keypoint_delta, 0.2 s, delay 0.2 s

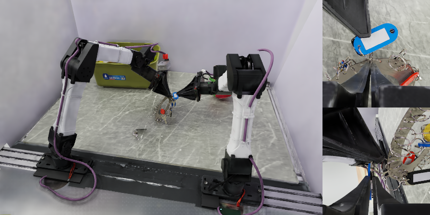R 81 564 807, -96 16 24, 18 98 5, 4. L 33 570 809, 84 41 -35, -39 -1 -92, 2. Camera 705, 0 62 78, 100 0 0

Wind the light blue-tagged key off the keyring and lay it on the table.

R506501490501503501499494498 L496498501502500506498500498
